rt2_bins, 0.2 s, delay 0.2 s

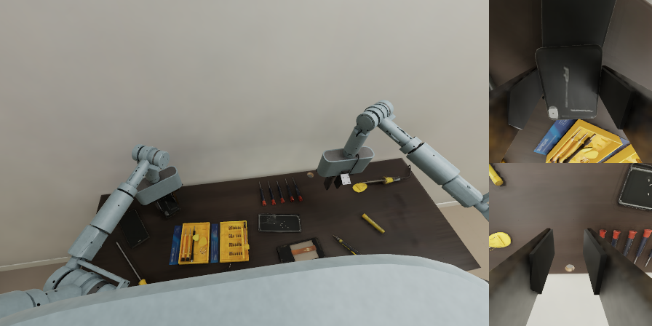R 439 -389 144, 1 1 -100, 0 100 1, 31. L 501 229 42, -1 0 -100, 43 -90 0, 59. Base. Head -9 52. Camera 25 -11 863, 61 -8 -79, -14 -99 0

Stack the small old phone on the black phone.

0 128 128 128 128 128 128 167 126 134 131 129 129 130 202 128 128 129 128 128
